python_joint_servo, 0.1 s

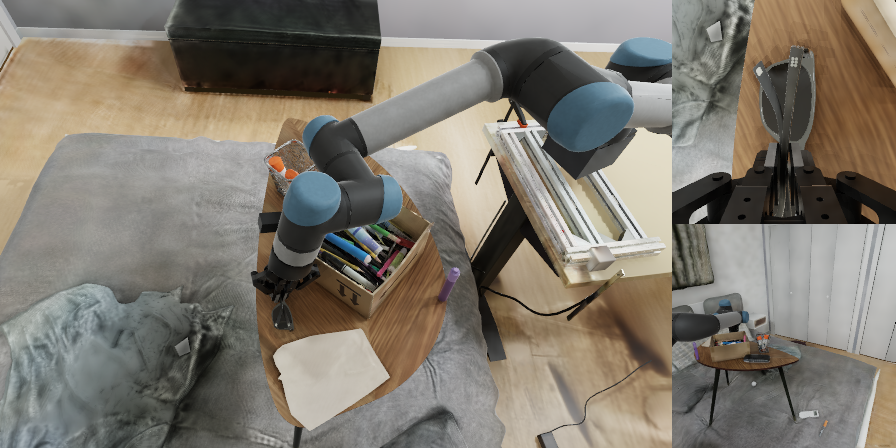R joints -180 -20 30 -116 -92 97, 950 116 37, 27 -4 -96, -95 13 -28, 6. Camera 1004 483 783, -24 -51 -82, -90 43 0
arm.servo_j([-3.150, -0.352, 0.526, -2.020, -1.609, 1.698])
arm.gripper.move(0.006)

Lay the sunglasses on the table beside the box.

arm.servo_j([-3.149, -0.357, 0.546, -2.035, -1.609, 1.699])
arm.gripper.move(0.030)
